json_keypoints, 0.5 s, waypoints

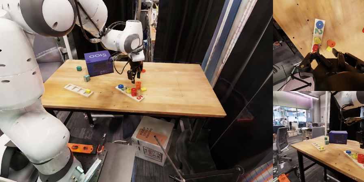R 530 -206 97, 2 -2 -100, 94 -34 3, 56. Camera -203 -360 603, 77 16 -62, 20 -98 0
{"arm": {"points": [526.9, -203.9, 216.8, 494.2, -193.1, 95.8, 565.2, -219.0, 97.9]}}

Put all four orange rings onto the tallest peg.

{"arm": {"points": [576.0, -210.6, 208.0, 542.0, -194.2, 87.9, 610.2, -227.7, 88.0]}}
